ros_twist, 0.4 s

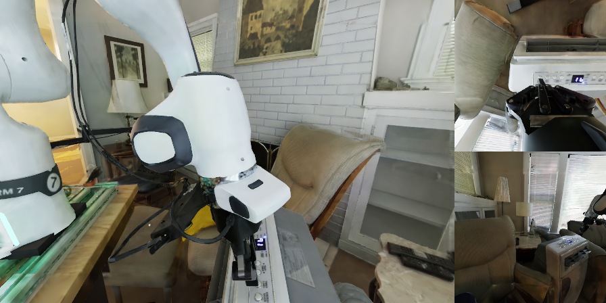R 457 -195 293, 20 -6 -98, 30 95 0, 0. Camera 371 -434 600, 16 95 -28, 99 -17 1

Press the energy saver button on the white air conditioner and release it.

twist: {linear: {x: 0.013, y: 0.004, z: -0.031}, angular: {x: 0.00, y: 0.00, z: 0.00}}
gripper: {position: 0.000}
